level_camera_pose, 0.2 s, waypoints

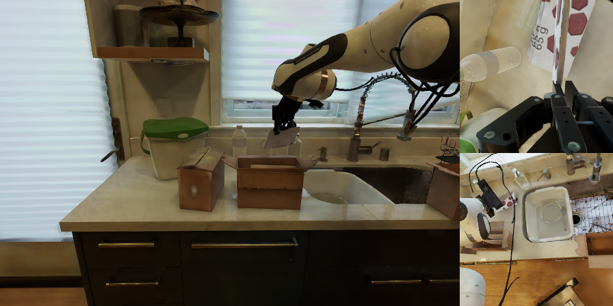R 186 218 972, -24 86 45, 43 51 -75, 11. Camera 434, 0 30 95, 100 0 0
R547554493476586545543551425011

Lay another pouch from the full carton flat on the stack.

R541560504466578553543563435000
